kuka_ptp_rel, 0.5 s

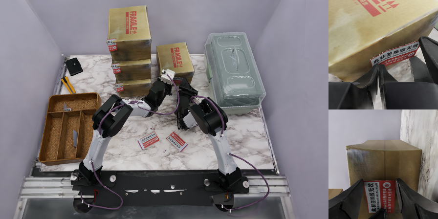R joints 33 136 58 80 53 88, 501 -117 73, 94 -35 1, 0 -1 -100, 52. L joints -38 129 74 47 -15 -2, 502 -34 80, 91 -39 -15, -40 -92 -1, 0. Camera -133 -19 982, 46 1 -89, 4 -100 1

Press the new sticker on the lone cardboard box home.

R: GRIP(69.9)
L: PTP_REL {A1 -0.10, A2 0.16, A3 0.23, A4 -0.21, A5 -0.14, A6 -0.04}
